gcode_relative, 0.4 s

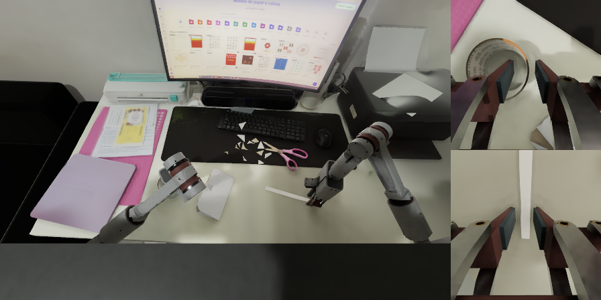R 363 -294 22, 0 0 -100, 96 -29 0, 24. L 429 164 41, 30 19 -94, 50 -87 -2, 29. Base. Head 0 58. Camera 117 -1 729, 53 0 -85, 0 -100 0

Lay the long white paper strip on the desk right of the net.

T1 G91 G1 X-0.1 Y-1.6 Z49.7 A-0.2 B0.2 C-0.1 S25.0
T2 G91 G1 X12.1 Y10.1 Z50.2 A-5.0 B8.5 C-5.3 S30.4
